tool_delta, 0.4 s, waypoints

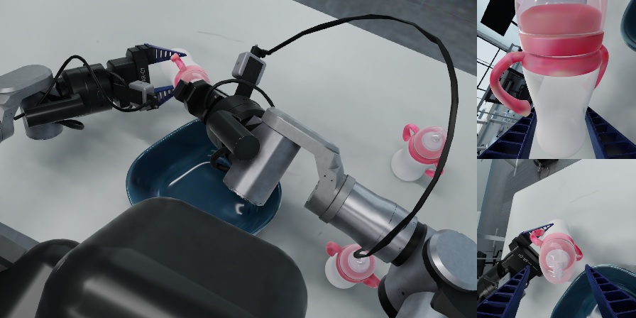R -68 846 400, -35 64 69, 76 62 -19, 80. L -111 929 489, 89 30 35, 2 73 -68, 60. Camera 1037, 0 95 31, 100 0 0

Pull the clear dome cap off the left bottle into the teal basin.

R501501523500500499496 L500500500500500499460
